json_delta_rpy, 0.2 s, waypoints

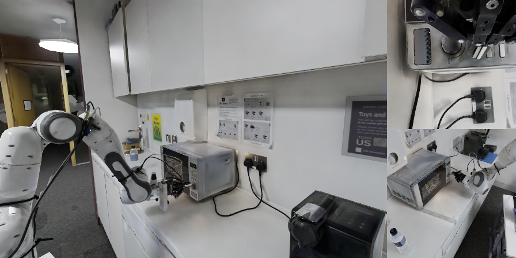R 665 -189 116, 85 -53 -2, -1 -6 100, 0. Camera -89 -780 556, 80 58 -15, 59 -81 -2

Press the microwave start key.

{"arm": {"position": {"x": 8.0, "y": -6.2, "z": 2.9}, "rotation": {"roll": -0.4, "pitch": 1.0, "yaw": -1.6}, "grip": 0.01}}
